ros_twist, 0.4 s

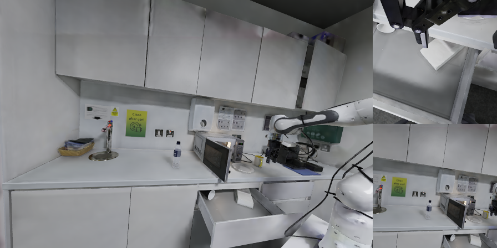R 356 -48 176, -5 6 -100, 2 -100 -6, 88. Camera -28 909 466, 86 -50 -10, -49 -86 11

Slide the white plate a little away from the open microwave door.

twist: {linear: {x: 0.117, y: 0.012, z: -0.035}, angular: {x: -0.01, y: -0.03, z: 0.34}}
gripper: {position: 0.088}
